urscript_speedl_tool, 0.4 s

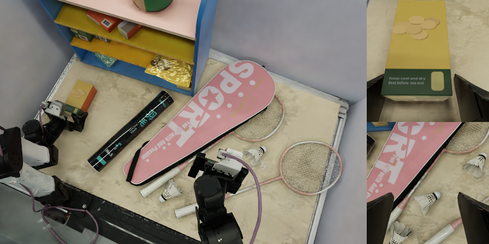R 97 798 122, 23 50 83, 95 8 -31, 86. L -424 1013 365, 34 26 90, 94 -1 -35, 86. Camera 1047, 0 95 30, 100 0 0

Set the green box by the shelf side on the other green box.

speedl(in_tool([0.000, 0.000, 0.000, 0.00, 0.00, 0.00]), a=5) # right
rq_move(0) # right
speedl(in_tool([-0.002, 0.001, -0.001, 0.00, 0.00, 0.00]), a=5) # left
rq_move(0) # left
